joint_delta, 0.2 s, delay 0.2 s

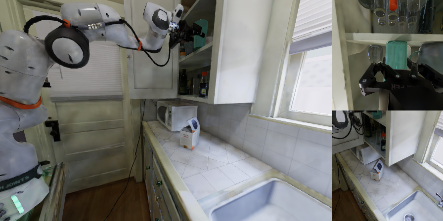R joints -34 29 36 -52 -47 151 30, 835 -182 730, 92 -32 -22, 33 94 0, 73. Camera 216 -617 415, 62 76 -19, 78 -63 1

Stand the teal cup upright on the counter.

R512516497524488490502460
